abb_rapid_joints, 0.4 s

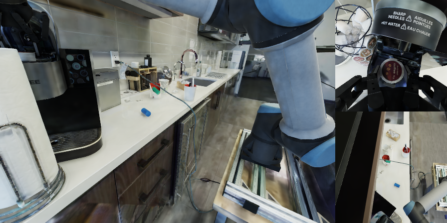R joints -142 -54 44 -98 -115 53, 610 518 325, 47 -17 -87, -32 -95 1, 45. Camera 108 650 334, 46 -79 -40, -85 -52 5
MoveAbsJ [-141.9,-53.8,44.2,-97.7,-114.8,52.9], vmax, fine, tool0;
g_MoveTo 45.1;

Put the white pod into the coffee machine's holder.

MoveAbsJ [-141.9,-54.2,45.5,-98.5,-114.9,53.2], vmax, fine, tool0;
g_MoveTo 62.9;
